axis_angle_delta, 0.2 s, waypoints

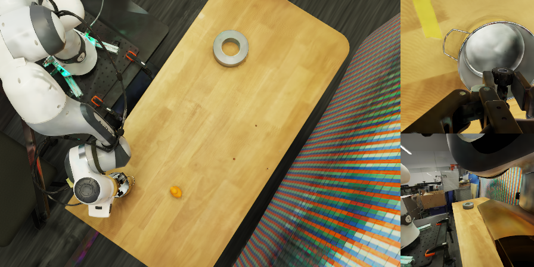R 435 -298 104, -1 -2 -100, 20 98 -2, 20. Camera 659 -69 1429, -7 9 -99, 79 61 -1

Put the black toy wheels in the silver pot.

position: -0.7 0.9 0.2; rotation: 0.61 -0.40 -0.68 1.9; gripper: 0.0
